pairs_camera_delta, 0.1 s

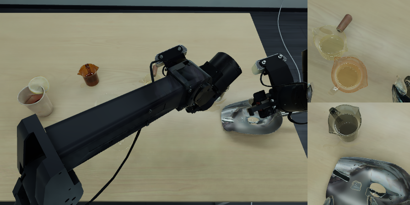R 276 -7 548, -21 2 98, 93 -32 20, 32. L 65 -52 575, -13 -23 96, 92 -40 3, 81. Camera 600, 0 -53 -85

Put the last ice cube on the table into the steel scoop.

done
